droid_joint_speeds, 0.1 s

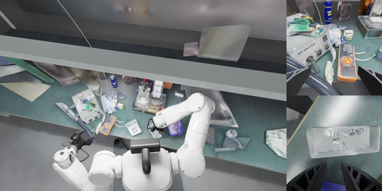R joints 20 -68 -61 -118 55 32 16, 281 -127 90, 0 0 -100, 93 37 0, 24. L joints 122 -80 -153 -120 3 29 -82, 258 421 212, 76 -29 -58, -35 -94 1, 90. Camera -42 0 1273, 49 -1 -87, -6 -100 -2

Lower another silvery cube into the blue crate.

[-0.11, -0.11, 0.06, 0.08, 0.02, 0.04, -0.03, 0.72, 0.00, 0.00, 0.00, 0.00, 0.00, 0.00, 0.00, 0.00]
